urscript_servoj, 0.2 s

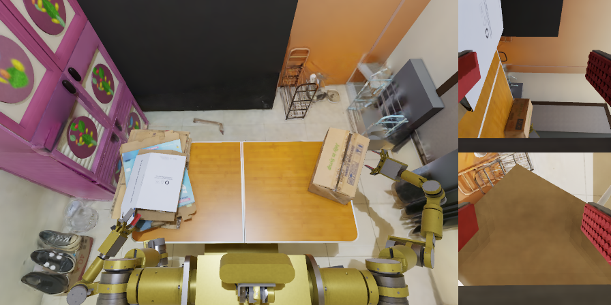R joints -79 43 -82 57 -94 54 56, 604 -710 88, 70 24 -68, -72 28 -64, 81. L joints -95 -93 -13 -117 -102 130 -28, 274 488 238, 88 -47 -5, 5 -2 100, 81. Camera 54 49 1323, 43 2 -90, 0 -100 -2
servoj([-1.3847, 0.7552, -1.4358, 0.9965, -1.6462, 0.9508, 0.9785]) # right
rq_move(6) # right
servoj([-1.6602, -1.6294, -0.2243, -2.0484, -1.7836, 2.2755, -0.4864]) # left
rq_move(6) # left

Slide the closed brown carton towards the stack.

servoj([-1.3854, 0.7692, -1.4447, 1.0167, -1.6606, 0.9287, 0.9973]) # right
rq_move(0) # right
servoj([-1.6895, -1.6360, -0.1837, -2.0623, -1.7524, 2.2752, -0.4897]) # left
rq_move(0) # left
